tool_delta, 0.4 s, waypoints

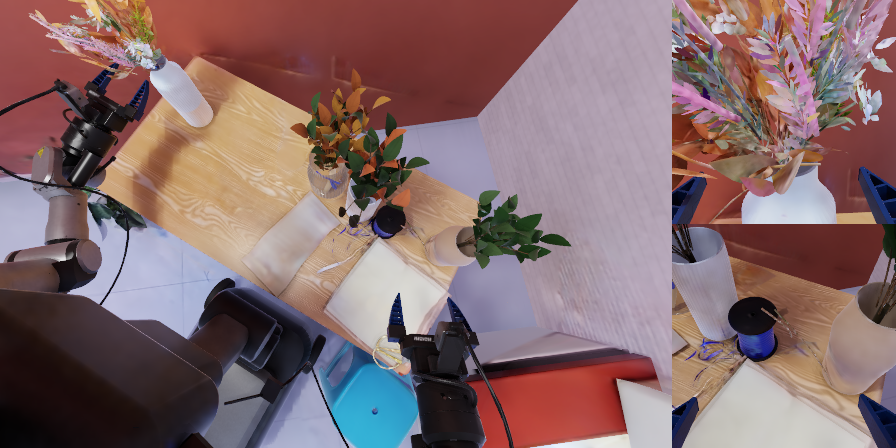R 188 583 -49, 7 59 81, 100 0 -8, 102. L -529 591 509, 52 -13 85, 85 0 -52, 95. Camera 850, 0 98 20, 100 0 0

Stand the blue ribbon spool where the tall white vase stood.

L499501490500499500501
